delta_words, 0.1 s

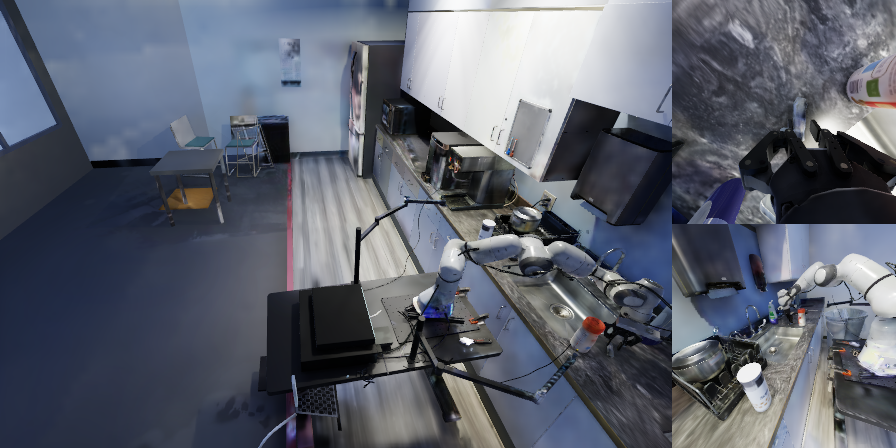R 1268 1252 869, -12 98 -16, -81 0 58, 37. Camera 1280, 0 56 83, 100 0 0

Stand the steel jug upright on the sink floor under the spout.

R left 7 up 34 away 23 tipaway 1 cw 1 tipright 1 open 16
